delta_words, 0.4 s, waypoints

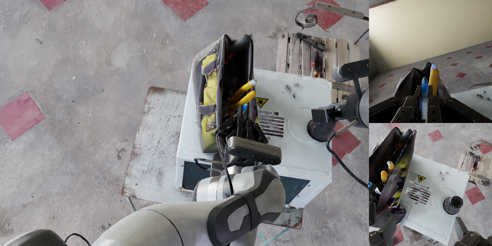R 335 823 402, -12 89 44, 97 2 24, 88. L 149 928 445, 14 14 98, 95 27 -17, 12. Camera 1438, 0 91 41, 100 0 0

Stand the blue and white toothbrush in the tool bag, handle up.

R right 0 L left 4 down 15 away 2 tipaway 0 close 12
